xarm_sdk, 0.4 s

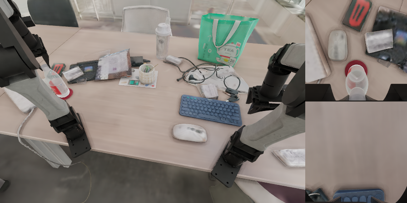R 211 -394 64, -1 -25 -97, -99 11 -2, 54. L 192 480 175, 24 22 -94, 67 -74 0, 25. Camera -218 -49 542, 63 10 -77, 16 -99 0
right.set_servo_cartesian([211.3, -394.5, 63.9, -178.9, -14.6, -96.7])
right.set_gripper_position(616)
left.set_servo_cartesian([192.3, 480.3, 175.2, -179.8, -19.2, 41.8])
left.set_gripper_position(287)

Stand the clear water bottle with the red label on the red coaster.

right.set_servo_cartesian([211.4, -394.6, 64.0, -178.8, -14.7, -96.7])
right.set_gripper_position(624)
left.set_servo_cartesian([195.0, 480.7, 175.0, -180.3, -20.1, 42.0])
left.set_gripper_position(177)
